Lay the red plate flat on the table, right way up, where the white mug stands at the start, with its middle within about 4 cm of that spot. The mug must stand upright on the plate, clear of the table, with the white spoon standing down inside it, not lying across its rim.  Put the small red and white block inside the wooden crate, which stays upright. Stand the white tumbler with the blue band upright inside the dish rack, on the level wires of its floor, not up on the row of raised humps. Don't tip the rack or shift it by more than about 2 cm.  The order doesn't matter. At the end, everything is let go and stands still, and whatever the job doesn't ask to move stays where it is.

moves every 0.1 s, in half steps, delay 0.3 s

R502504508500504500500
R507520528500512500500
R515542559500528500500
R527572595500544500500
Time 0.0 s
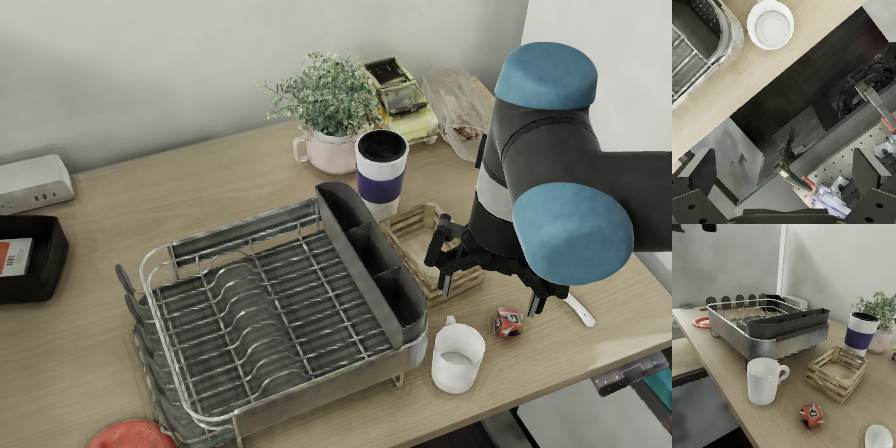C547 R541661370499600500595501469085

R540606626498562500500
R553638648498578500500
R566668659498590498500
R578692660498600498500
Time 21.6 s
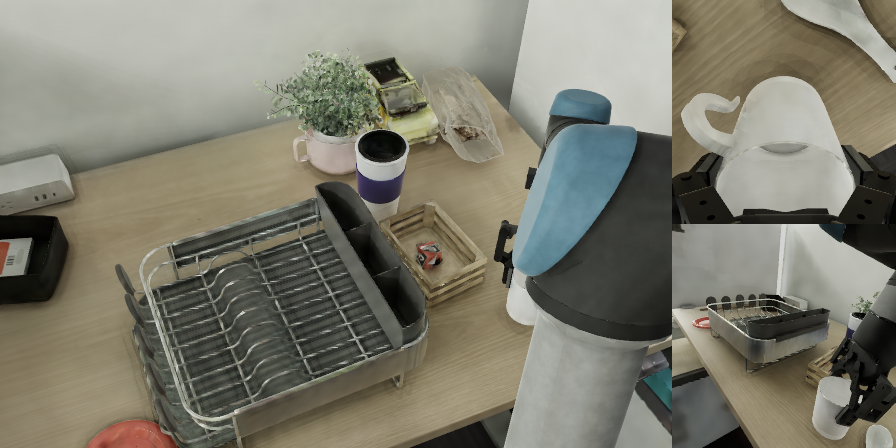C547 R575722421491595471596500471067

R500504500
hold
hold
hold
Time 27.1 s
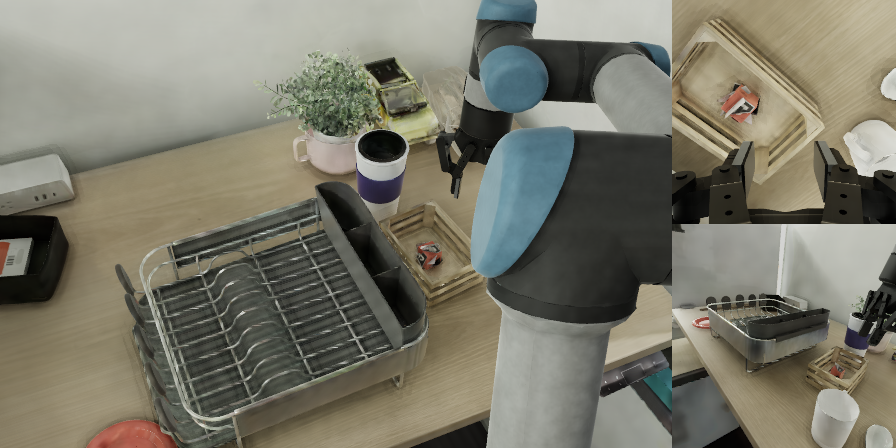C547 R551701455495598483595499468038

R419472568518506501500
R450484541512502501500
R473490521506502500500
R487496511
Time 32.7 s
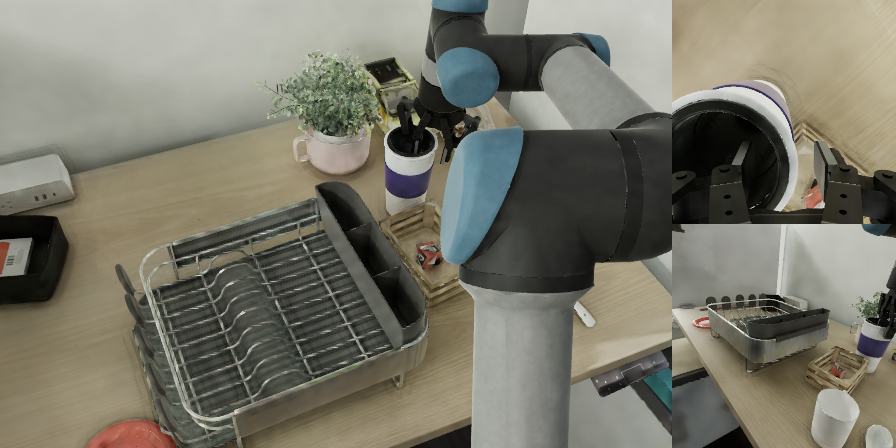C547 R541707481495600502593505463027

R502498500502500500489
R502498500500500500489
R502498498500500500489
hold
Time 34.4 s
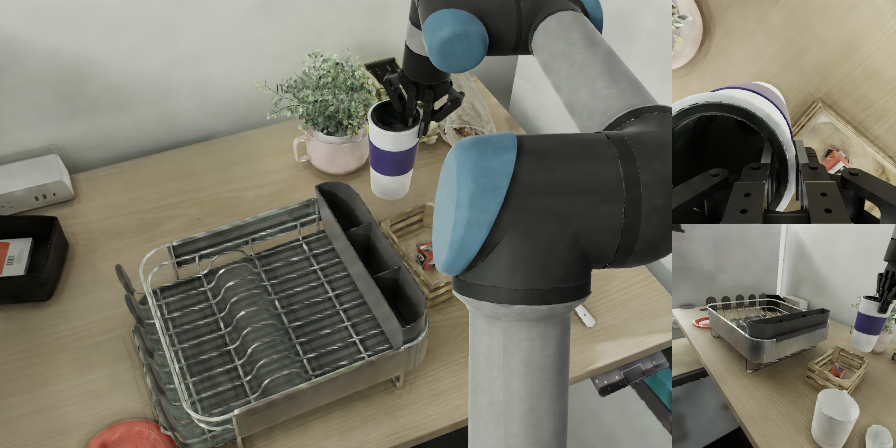C547 R531689480495600501593505463011

R419362478
R415356478
R409344476
R425376480
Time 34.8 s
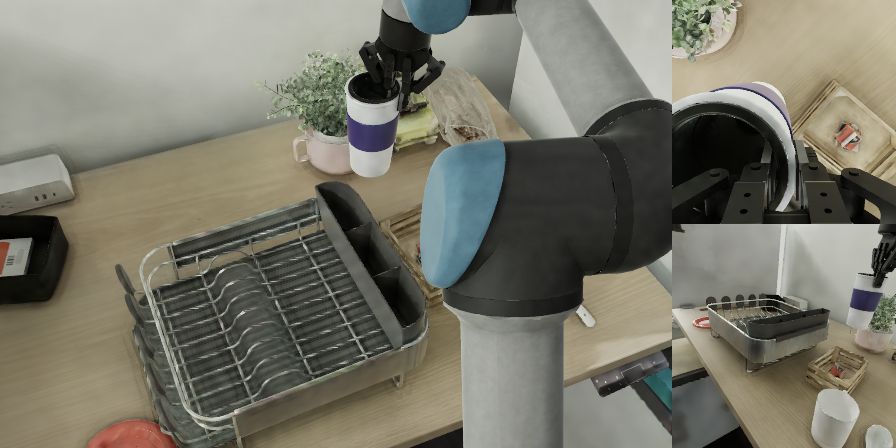C547 R522673478495600501593505463011

R423374478
R431392479
R435398481
R449426484
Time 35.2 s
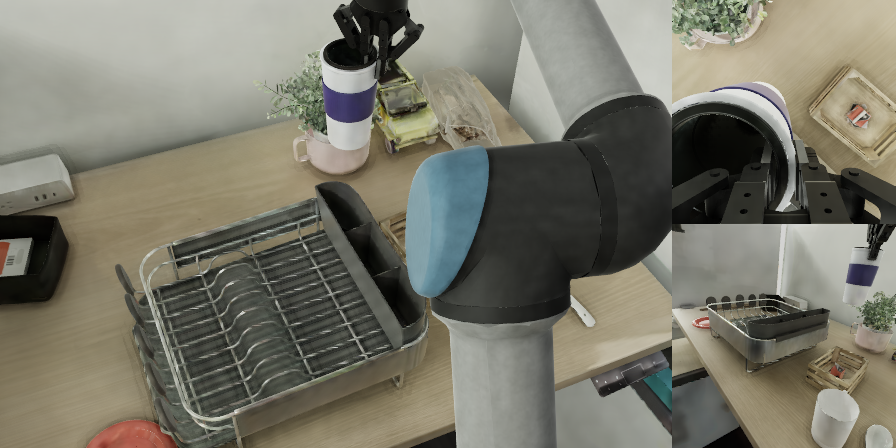C547 R514658476495600502593505463011

R465452490
R478474493
R488486495
R492494496
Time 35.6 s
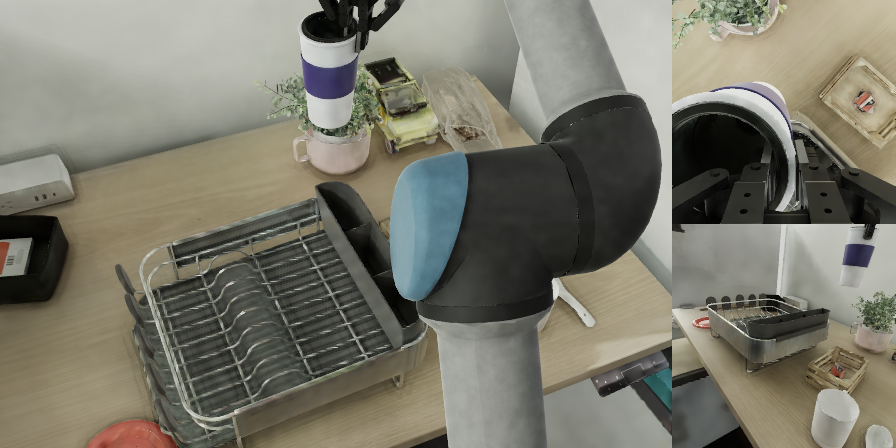C547 R507646474495600502593505463011

R494496496
R494498498
R496500498
hold
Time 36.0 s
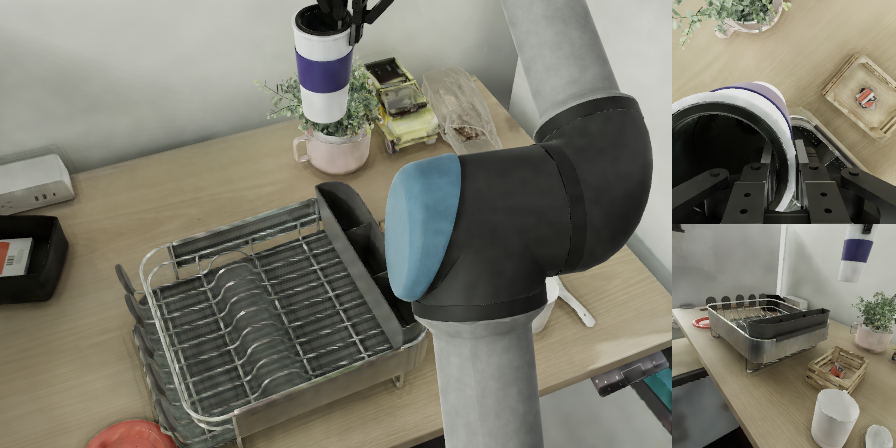C547 R505644473495600502593505463011

hold
hold
hold
hold
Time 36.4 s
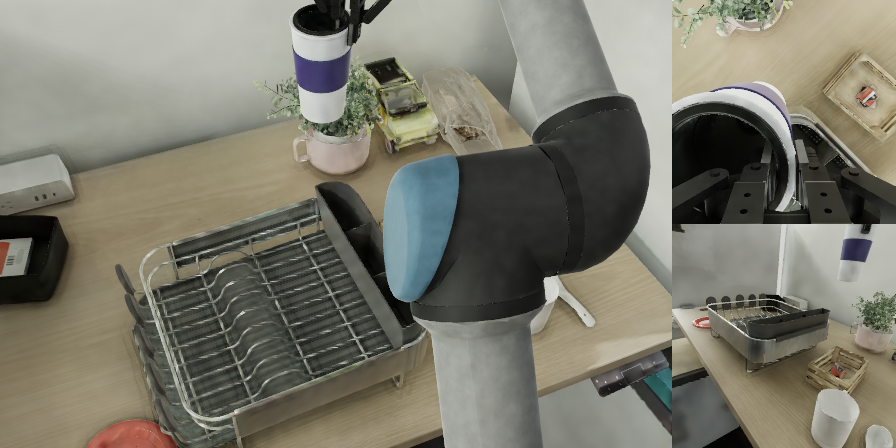C547 R504644473495600502593505463011

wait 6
R500500498
R496506490
R487514479
R478526463
R471540445
R464554426
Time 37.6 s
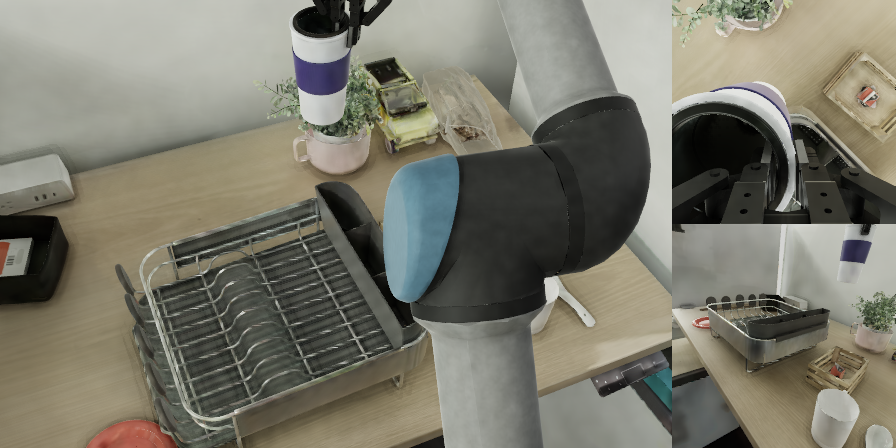C547 R504645473495600502593505463011

R461568408
R462580388
R466590372
R469596359
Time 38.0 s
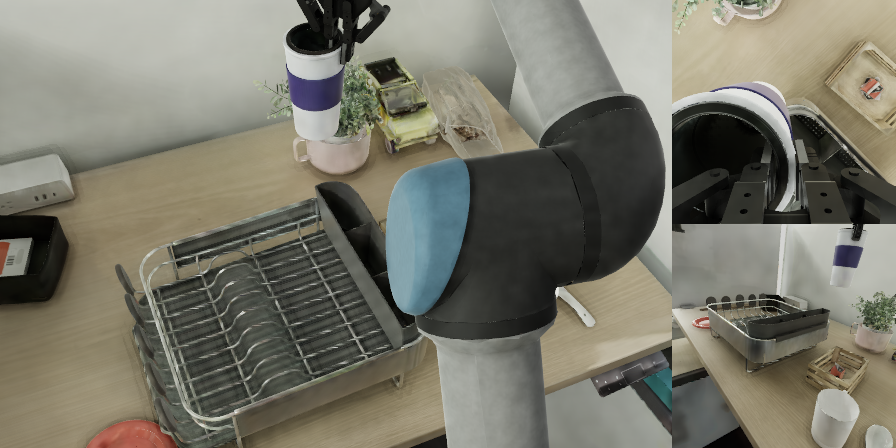C547 R501649467495600502593505463011

R475600353
R481596353
R487590362
R492576380
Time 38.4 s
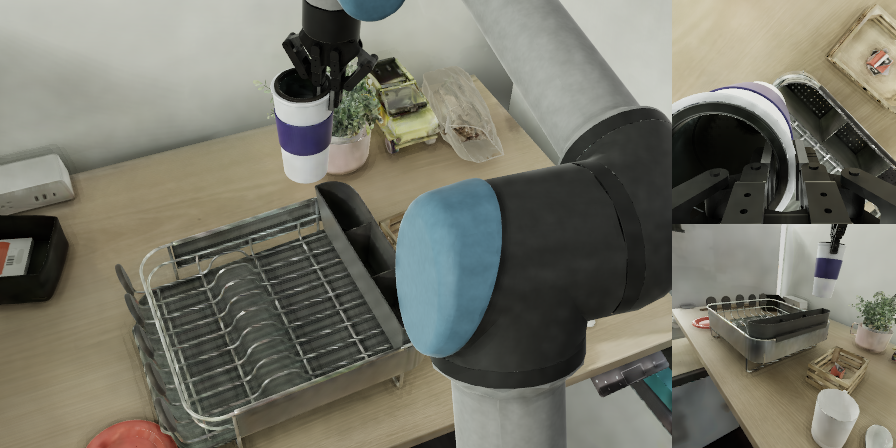C547 R497660453495600502593505463011

R495556408
R497536438
R496520464
R497510480
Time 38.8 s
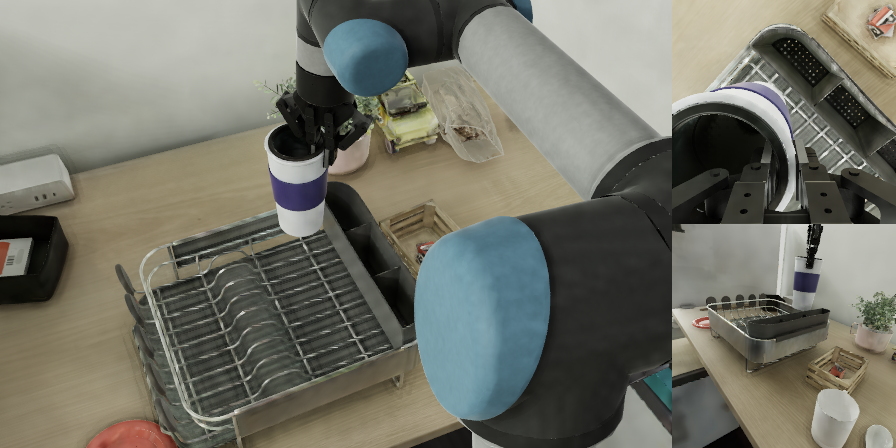C547 R496671437495600502593505463011

R498504490
R498500494
R498498496
hold
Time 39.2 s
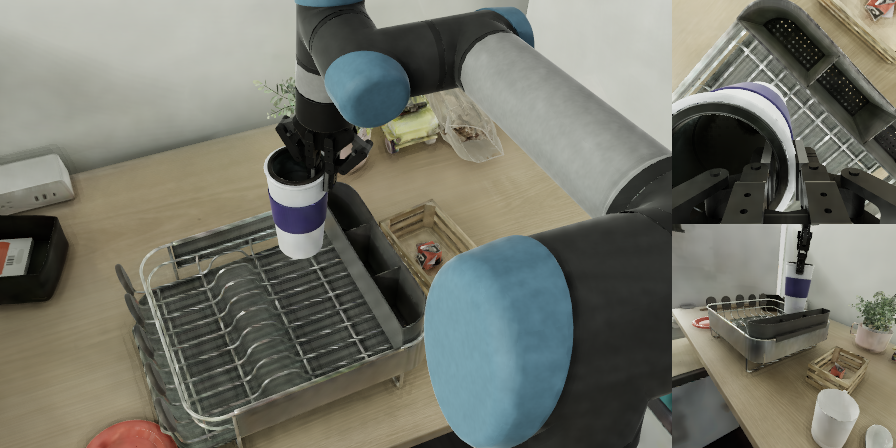C547 R495674432495600502593505463011

hold
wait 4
R500510500
R502522498
R502532498
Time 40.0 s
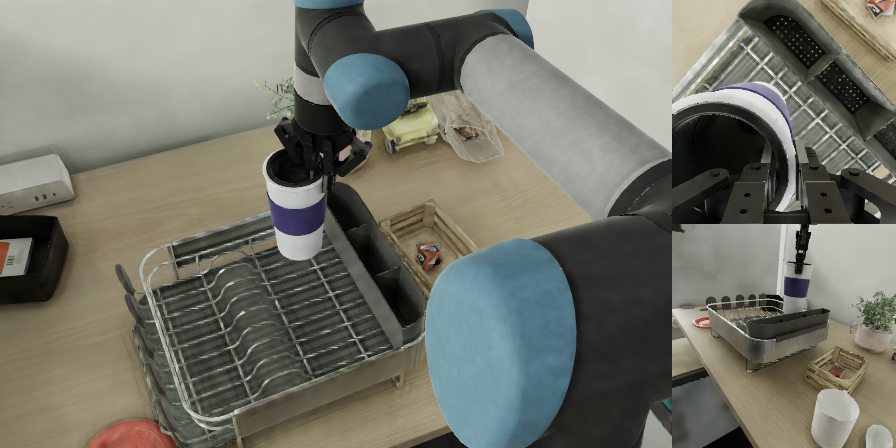C547 R495674431495600502593505463011

R502538496
R502542496
R502546496
R502548496
R502550496
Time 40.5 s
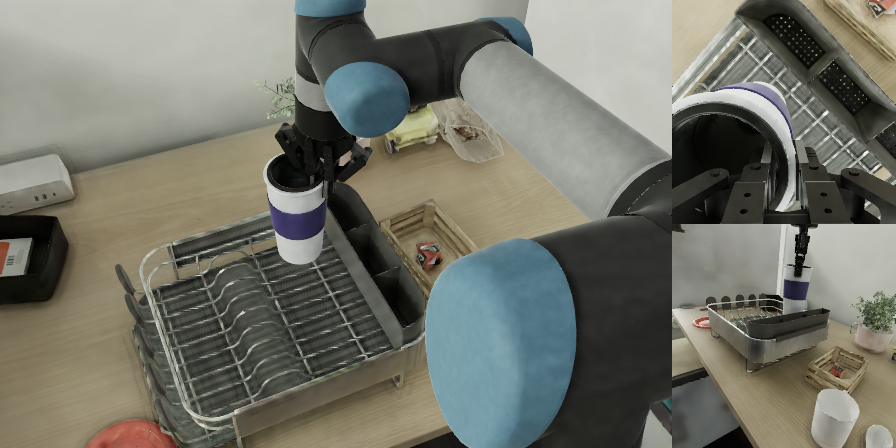C547 R495677431495600502593505463011

R502552496
R502552498
R502552498
R500552500
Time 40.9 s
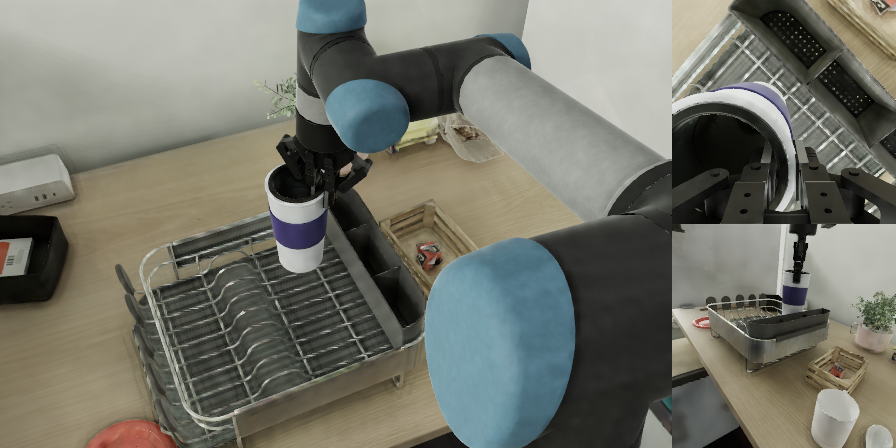C547 R495681430495600503593506463011

R500548500
R500544500
R500538500
R500534500
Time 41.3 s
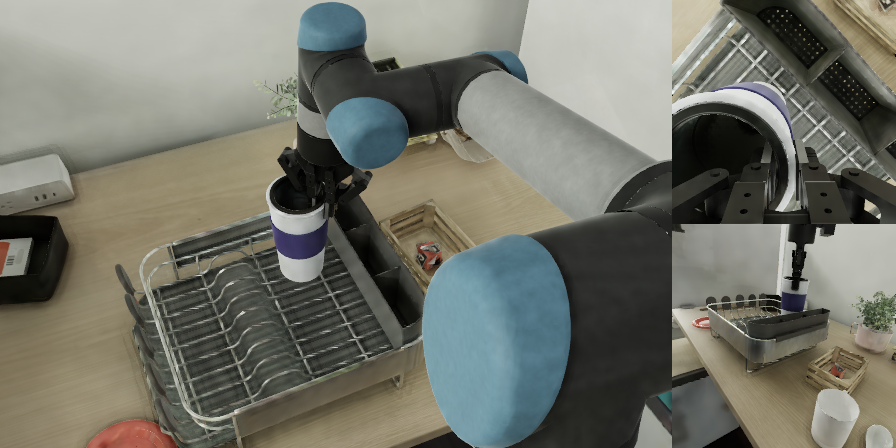C547 R496687430495600503593506463011

R500526500
R500520500
R500516500498500500527
R500512500498500500527
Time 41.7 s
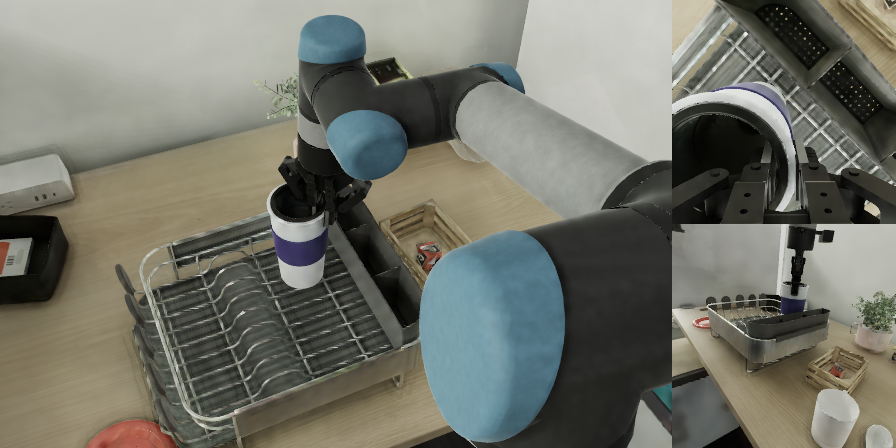C547 R496690430495600503593506463011

R500510500498500500527
R500506500498500500527
R502504500498500500521
R502500500500500500506
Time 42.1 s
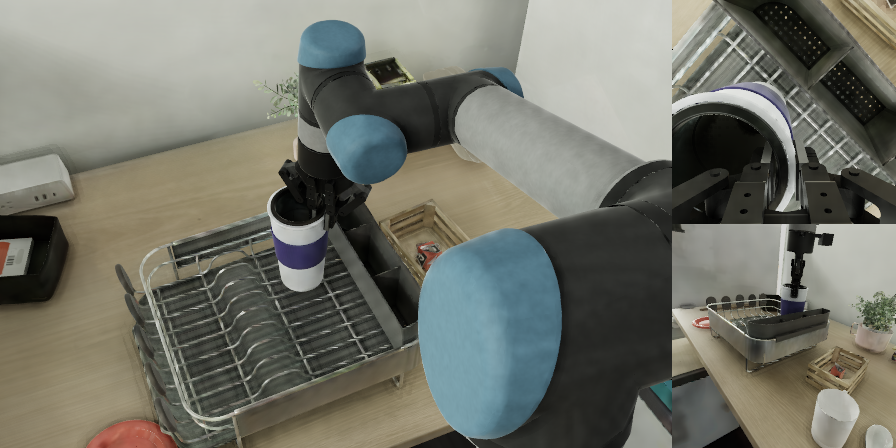C547 R495692430495600502593505463018

hold
hold
hold
hold
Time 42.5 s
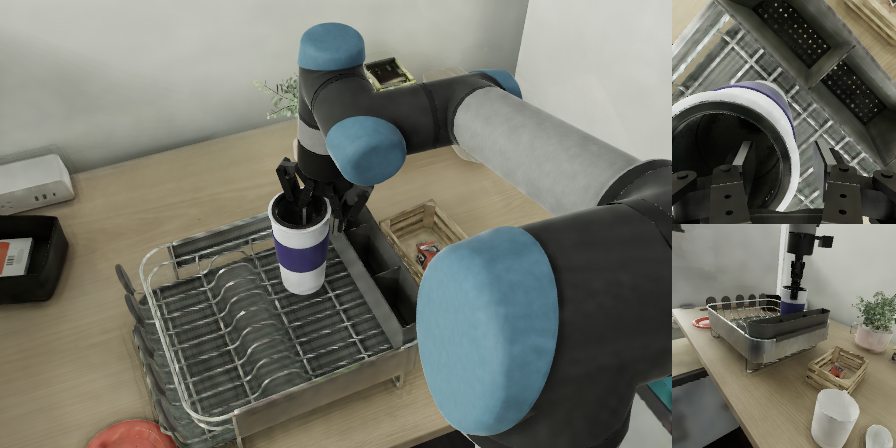C547 R496693430495600502593505463038

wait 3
R498470500
R496442500
R479406487
R463376476
R442356461
R425346450
R438378457
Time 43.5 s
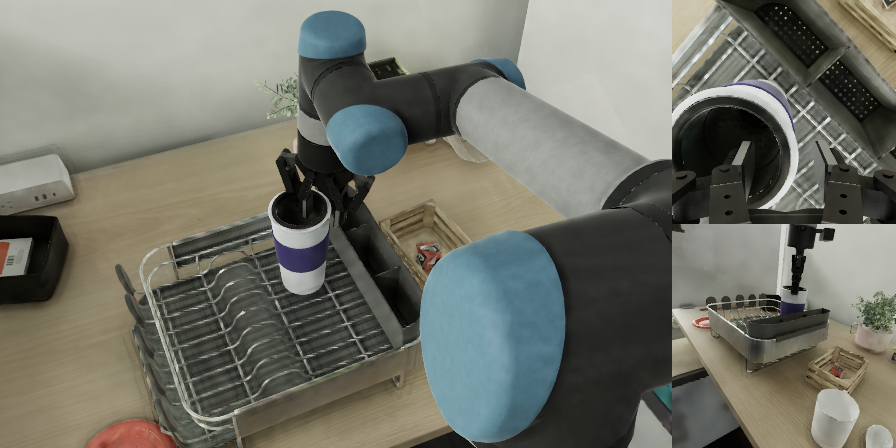C547 R495685429495600502593505463038

R432376451
R427374450
R419360444
R411350438
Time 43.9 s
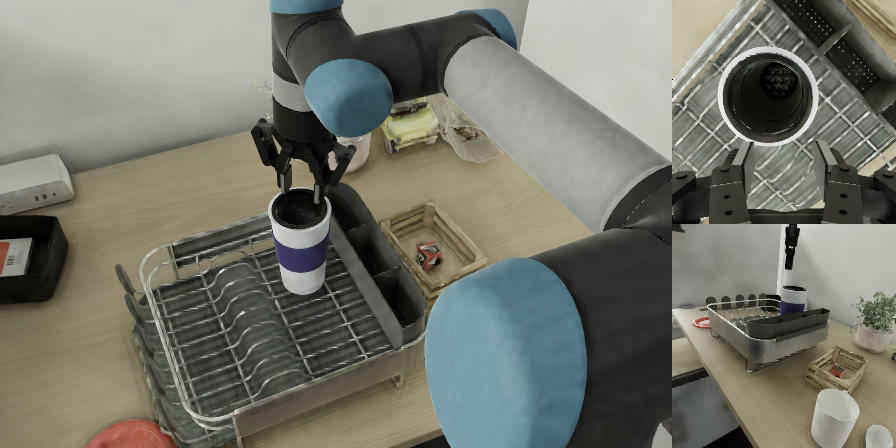C547 R487669424495600502593505463038

R430382451
R427378450
R425376448
R419366444
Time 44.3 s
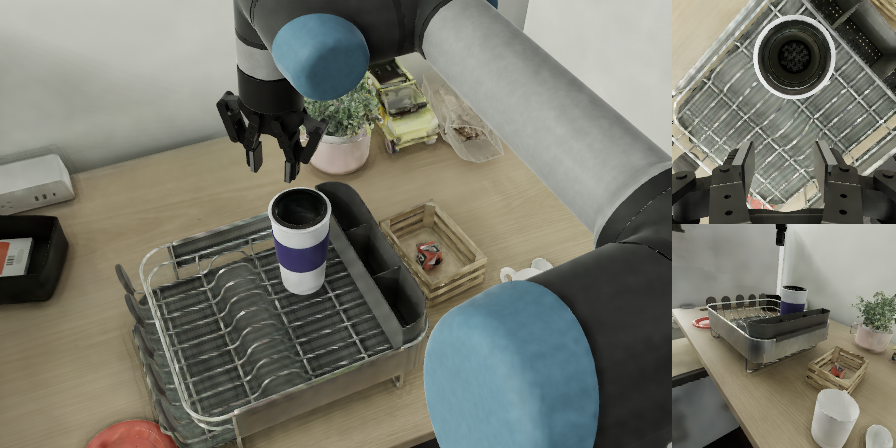C547 R478652418495600502593505463038

R413356438
R430388451
R430388451
R427386450
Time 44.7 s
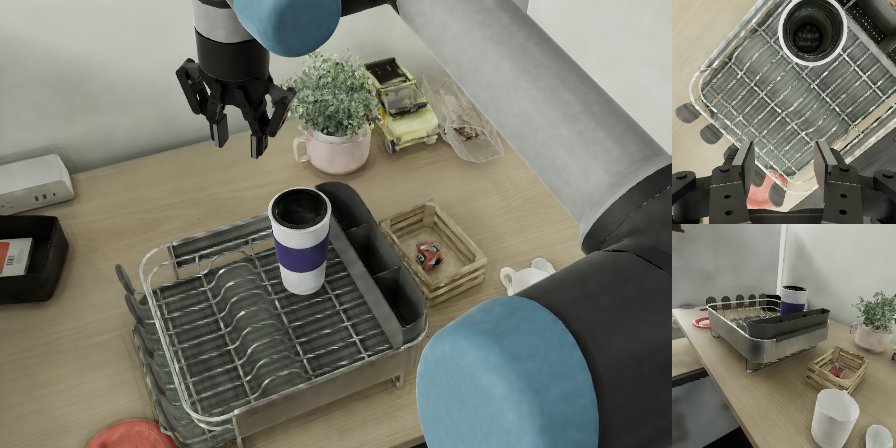C547 R471639413495600503593506463038

R432394453
R436402457
R454432468
R469458480
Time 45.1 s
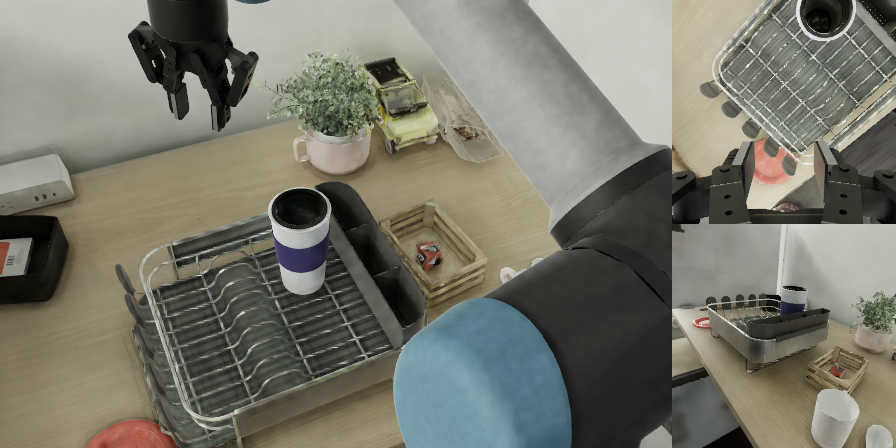C547 R462624407495600503593506463038

R481480487
R488494493
R492500496
R494504498
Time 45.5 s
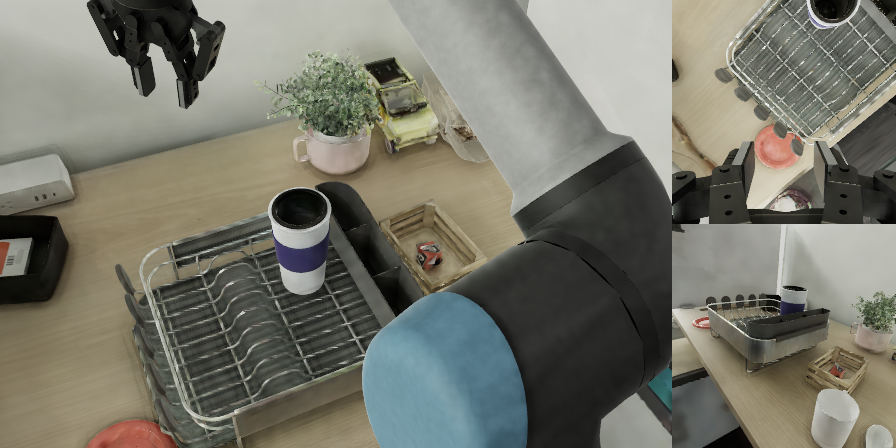C547 R456613403495600503593506463038

R496504500
R496504500
R498504500
hold
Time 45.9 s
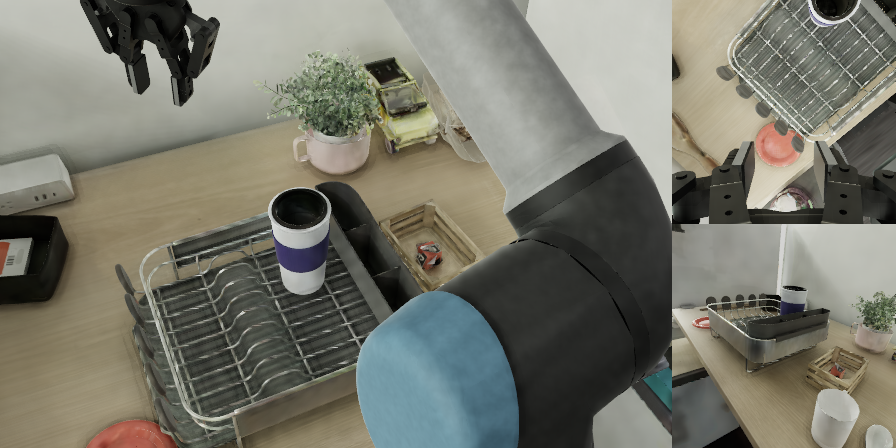C547 R456613402495600502593506463038

hold
hold
hold
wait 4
R502496500
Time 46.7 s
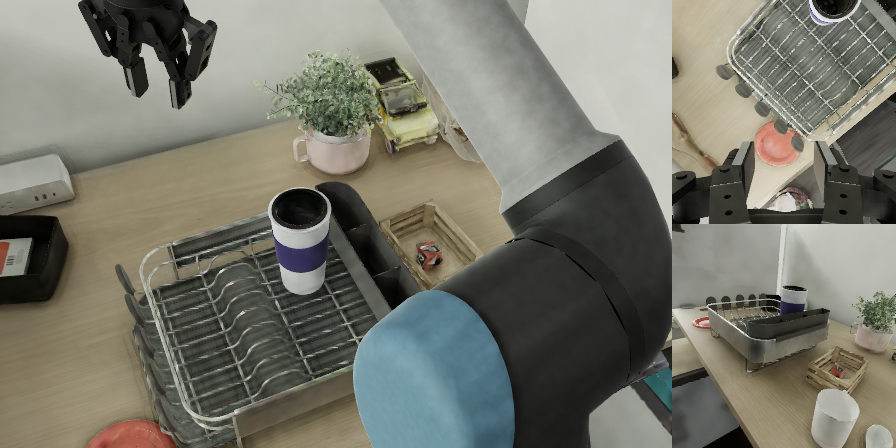C547 R455614402495600502593505463038

R500498500
R496506502500494500500
R488518507500486500500
R478536509500476498500
R467554512500466498500
R455576514500456498500
R445594517500448498500
R437612517502438496500
R431628515502430496500
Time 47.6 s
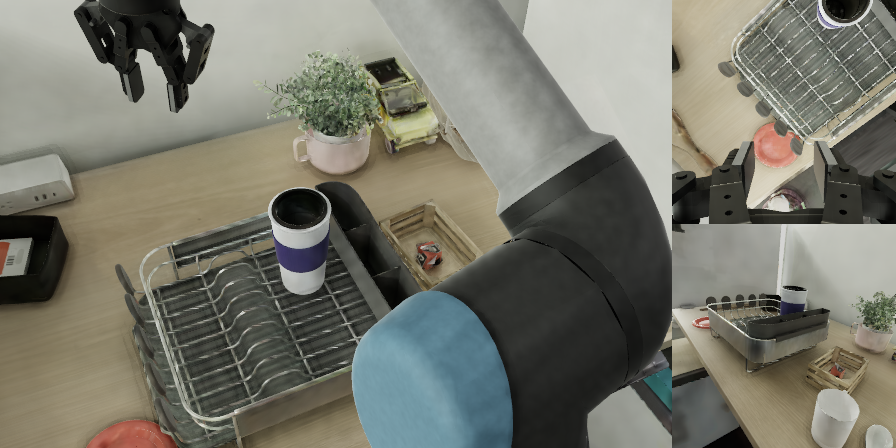C547 R453618403495600502596505473038

R426642512502422496500
R424656508502416496500
R424668502502412496500
R424678496502406496500
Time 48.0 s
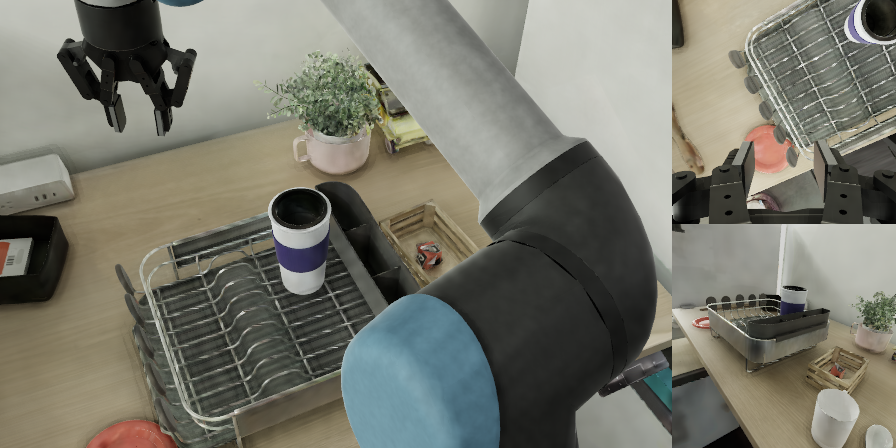C547 R446628405496600502600505495038

R425686488502402496500
R427692480500400496500
R432698471500398496500
R438700463500396496500
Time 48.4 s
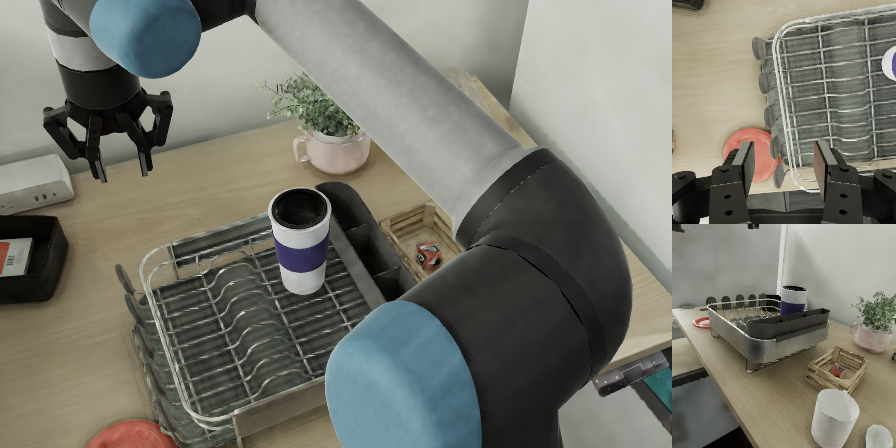C547 R438647406496600502595503531038

R444700457500396496500
R451700448502396496500
R457696442502398496500
R465690438502400496500
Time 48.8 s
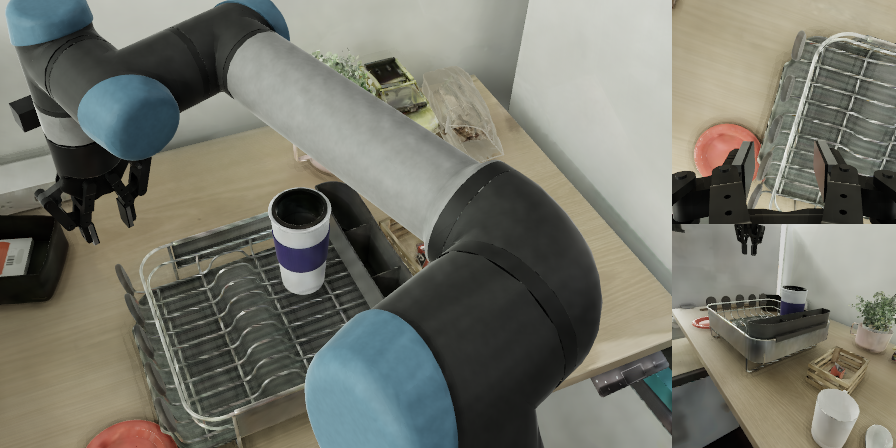C547 R430669403497600501574502567038

R473684433500404496500
R479674431500408496500
R487664431500412496500
R491652432500418496500
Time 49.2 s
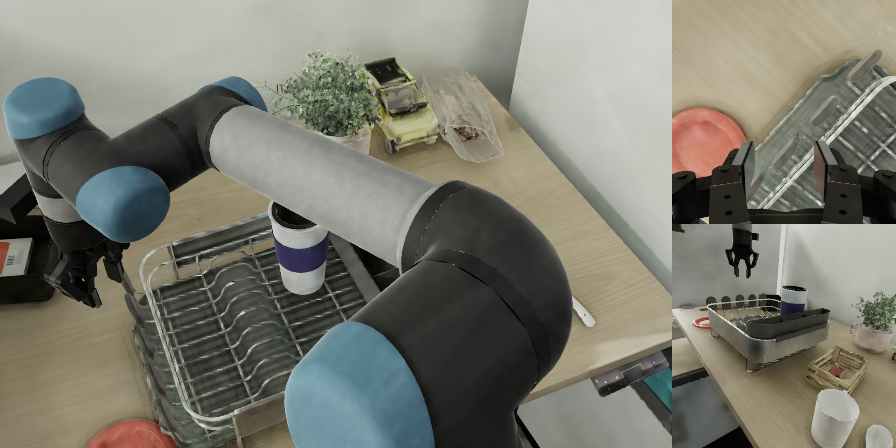C547 R424694396498600501535500594038

R497638434500426496500
R501624438500434496500
R503608444500442496500
R504592450498450498500
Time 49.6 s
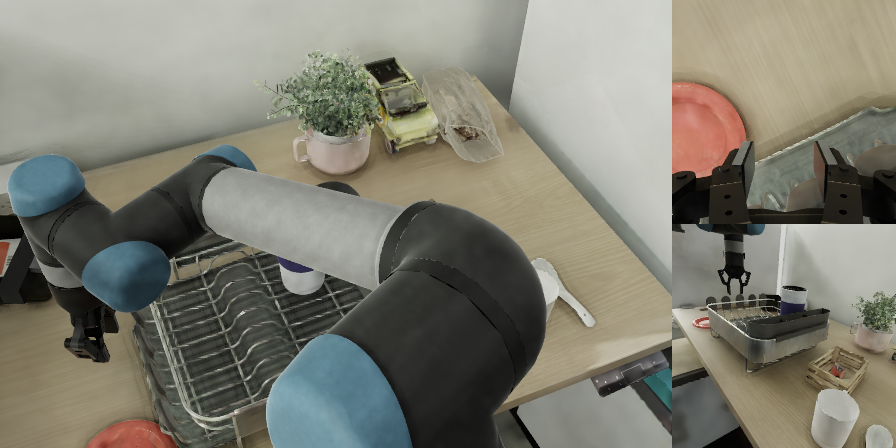C547 R422710389499600501504499600038

R504574460498460498500
R505556470498472498500
R503540480498482498500
R501526486500490498500
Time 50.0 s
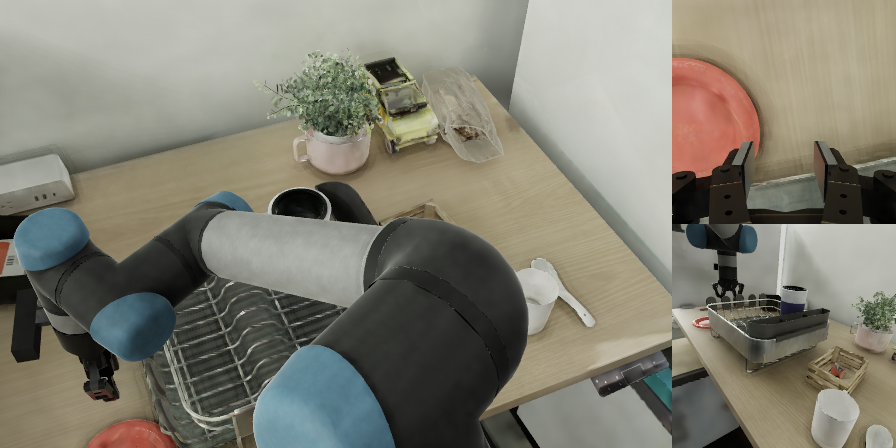C547 R422723382499600500476499597038

R500518490500494498500
R500514494
R500512494
R500512496
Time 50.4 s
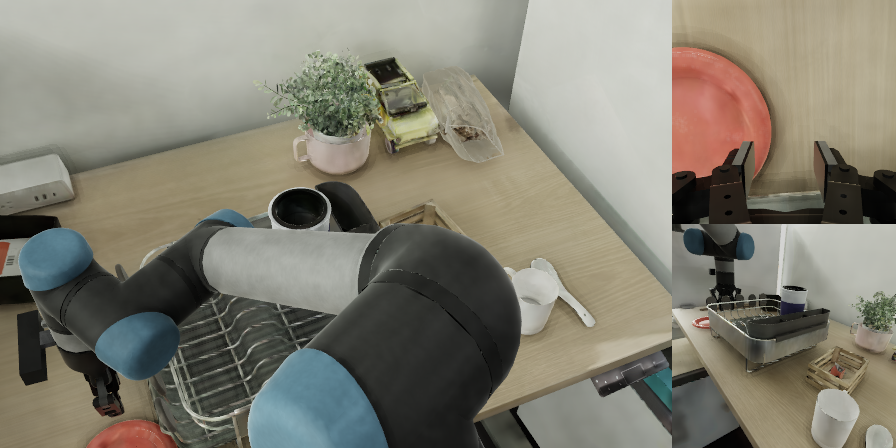C547 R423727380499600500470500595038

R500510496
R500508498
R500504498
hold
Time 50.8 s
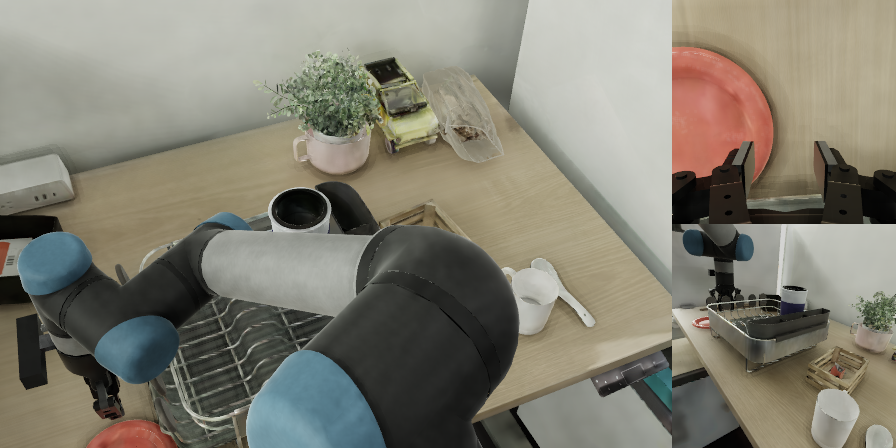C547 R423728380500600500469500595038

hold
hold
hold
hold
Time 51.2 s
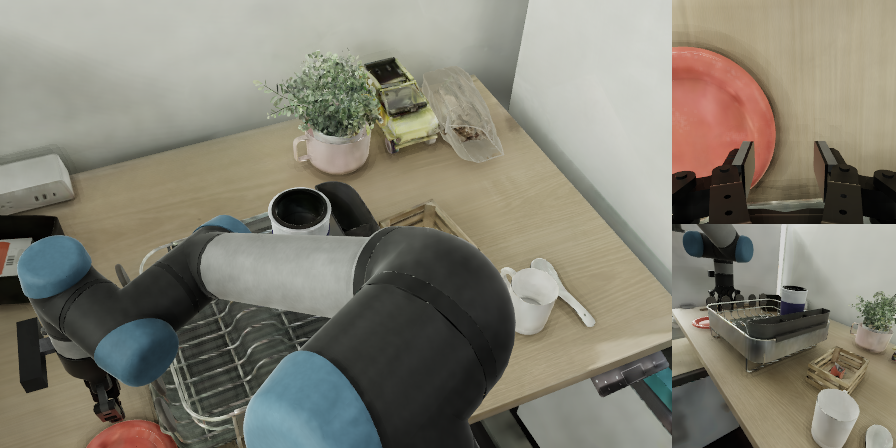C547 R423729379500600500469500595038

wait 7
R502508496
R502518490
R503528484
R503534480
R503542476
R503546474
R503548478
R503550482
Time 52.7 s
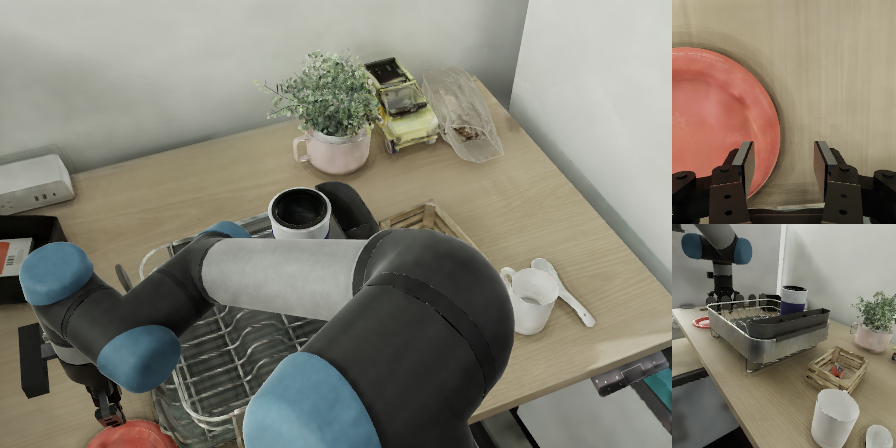C547 R423731378500600500469500595038

R501546488
R502540492
R502532494
R500524496
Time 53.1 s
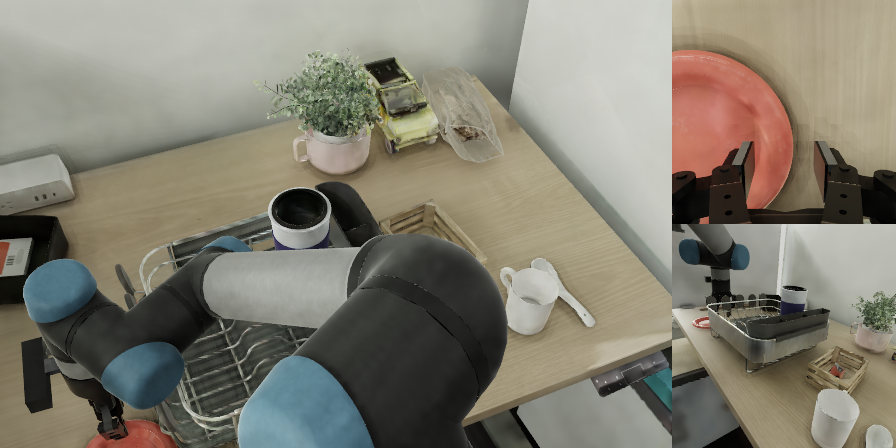C547 R423735376500600501469499595038

R500518496498500500461
R500514496498500500461
R500512496498500500461
R502510498
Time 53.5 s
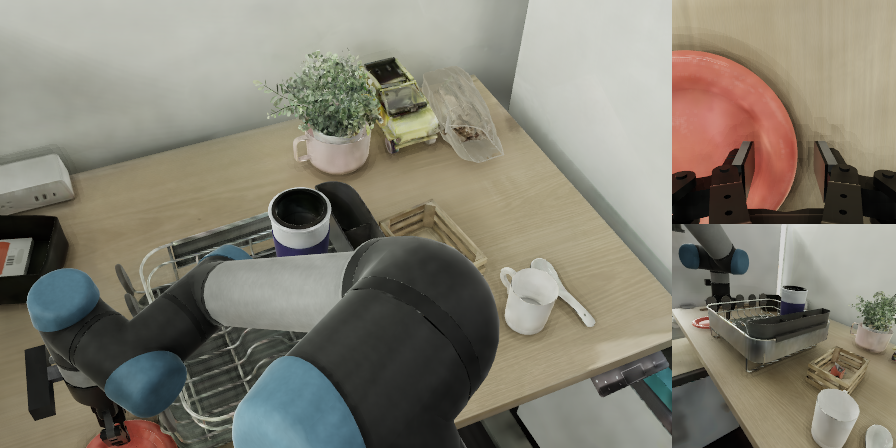C547 R423738375500600501469499595038

R502508498500500498473
R502508498500500498479
R504508498500500498479
R504508498500500498479
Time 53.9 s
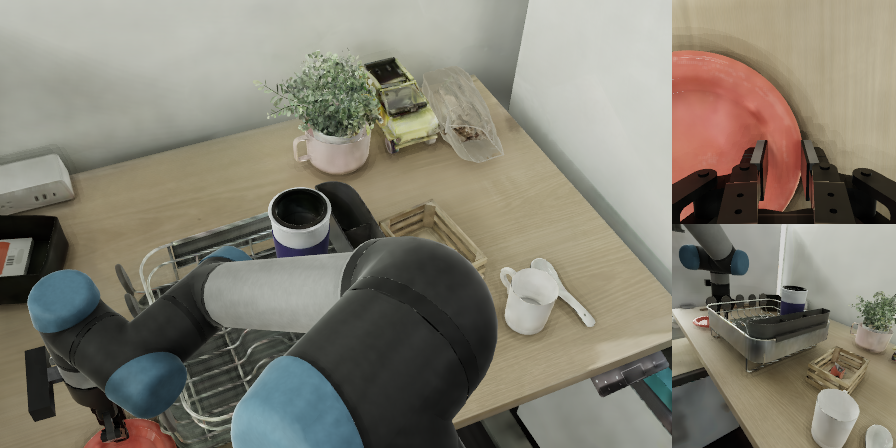C547 R423739375499600500469500595021

R504508498
R504508498
R504508498
R504508498
R502502490
R499496482
R495476478
R493454476
R477416483
R460384494500500500481
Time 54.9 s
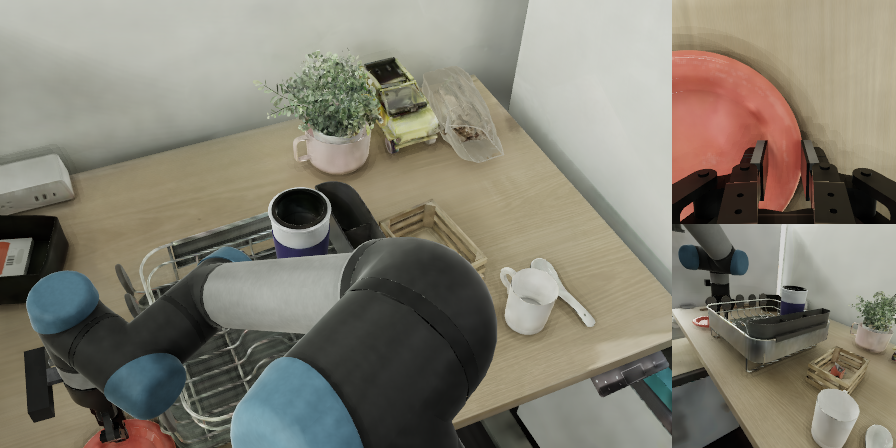C547 R423738375500600501469499595021

R448354503500500500481
R442336507500500502483
R454366506500500502484
R466358504500500502484
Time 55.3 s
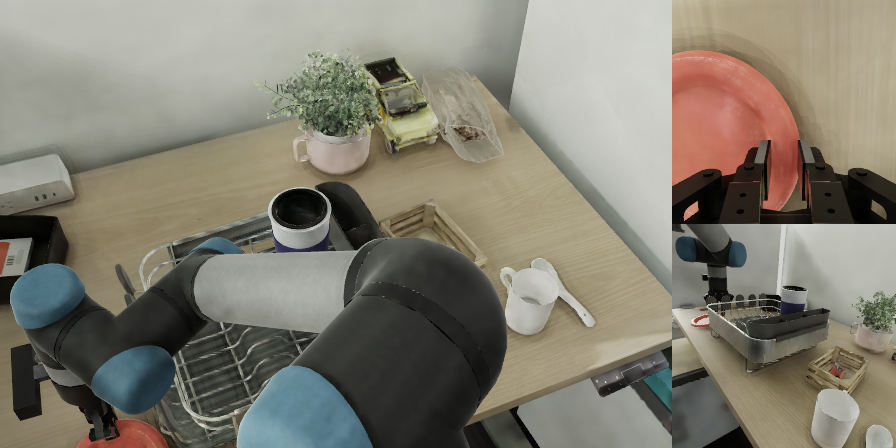C547 R421731372501600500469500595017

R478348503
R486332501
R492316500
R496354500
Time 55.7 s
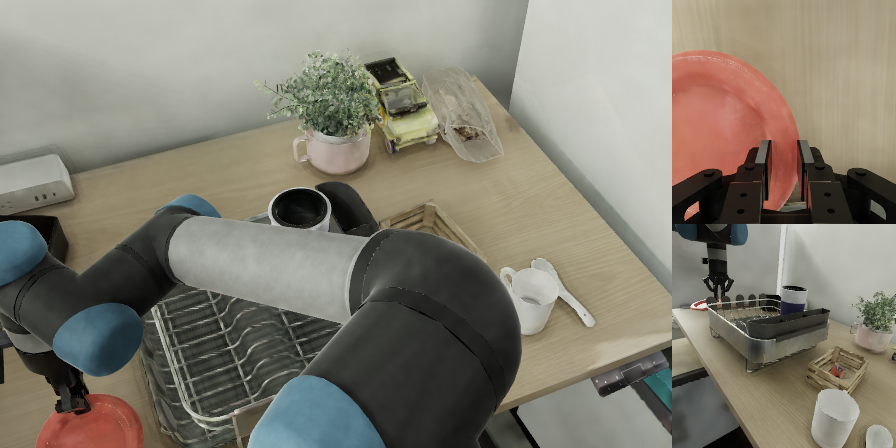C547 R415715373500600500469501595016

R498352498
R500352498
R500360498
R500370498
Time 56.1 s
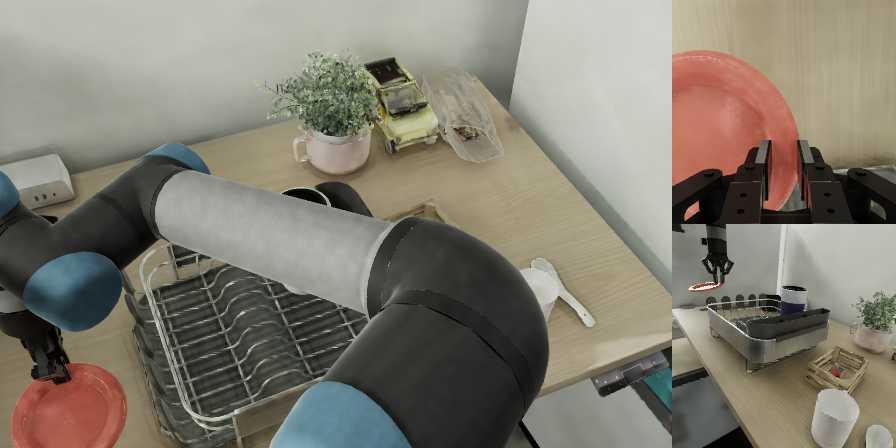C547 R414696374500600499469501595016

R500402498
R500432498
R500458498
R500474498
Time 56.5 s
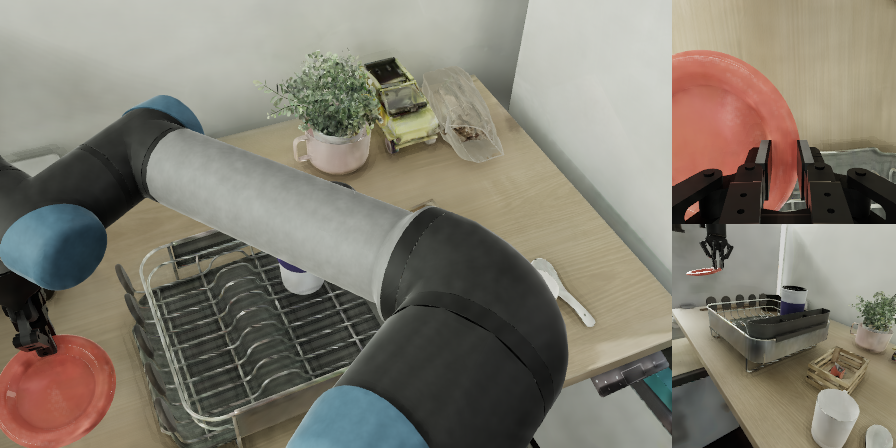C547 R414681374500600499469501595016

R500482498
R500486498
R500492498
hold
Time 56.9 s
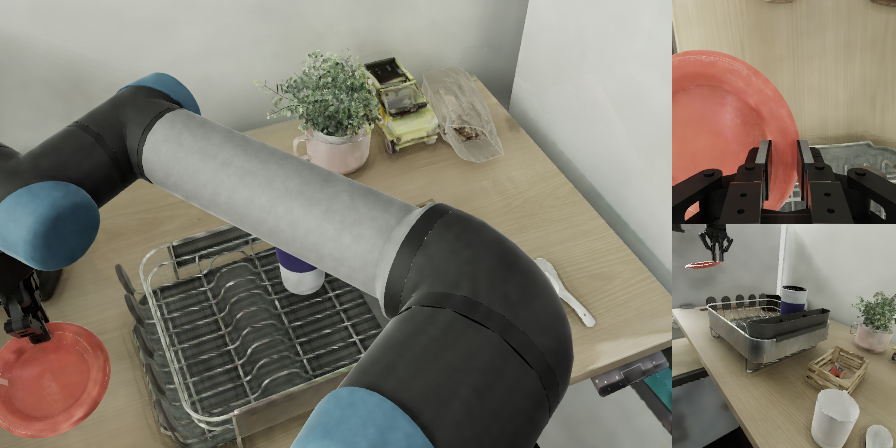C547 R414675374500600499469501595016

hold
hold
R500504502
R500504502
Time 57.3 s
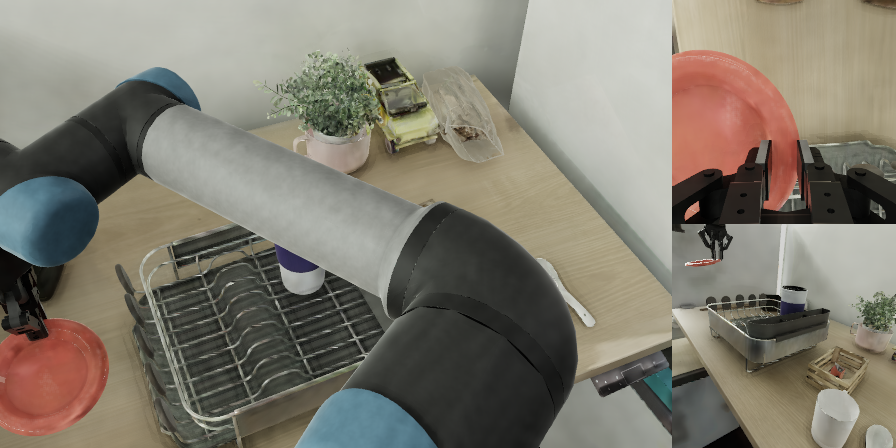C547 R414674373500600500469500595016

R500504502
R500504502
R500504502
R500504502
R502504500
R502504500
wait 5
R509498512500502500490
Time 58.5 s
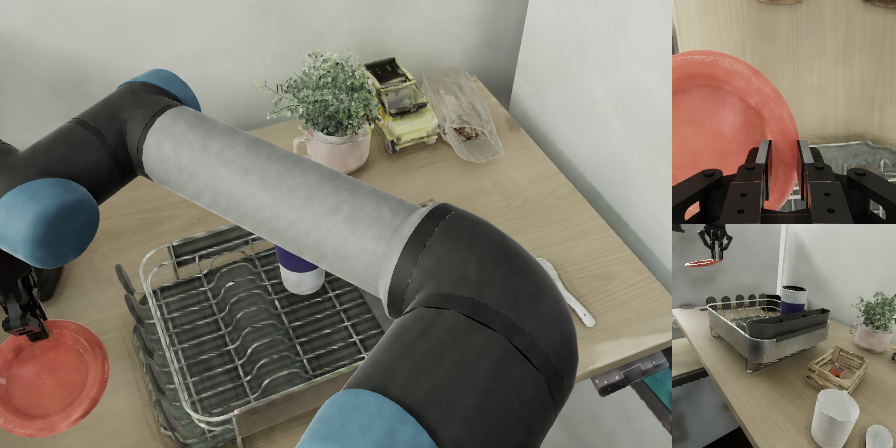C547 R414674373500600500469500595016

R538498538500514500490
R582496578498530502490
R640494621498550502490
R702492658496572504490
R675492632498562504490
R723494643496576504490
R769498645496590506490
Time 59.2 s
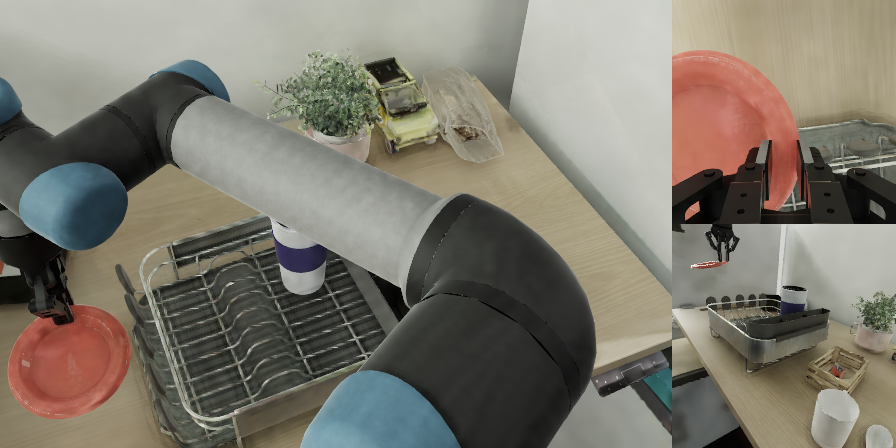C547 R422675382500600499479501598016

R726498613498574506490
R776504612496590506490
R708502576498568506490
R758510569498584506490
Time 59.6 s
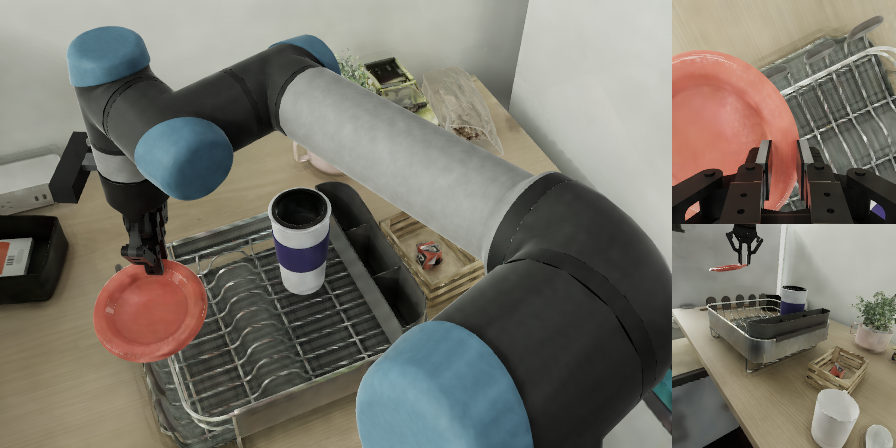C547 R448675400498600498510502599016

R697508546498566504490
R752518538498584506490
R793528518496602508490
R743524508498584506490
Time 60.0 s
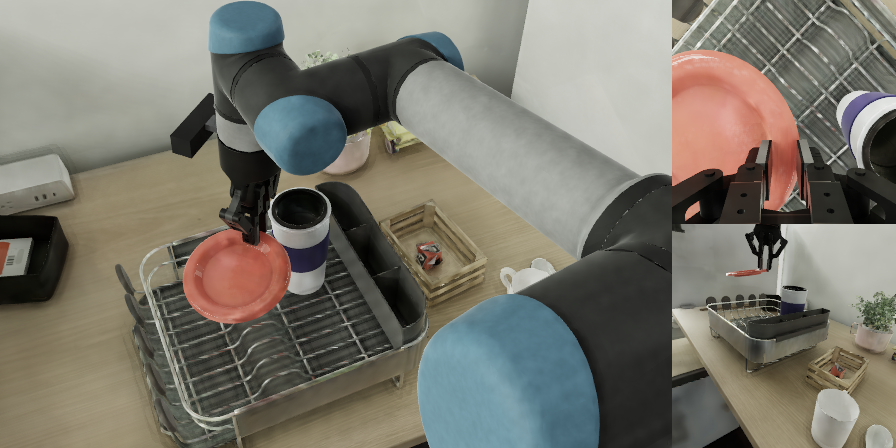C547 R481676412495600498546504589016

R770534485498598508490
R774544458498604508490
R714536459498584506490
R717544441498590508490
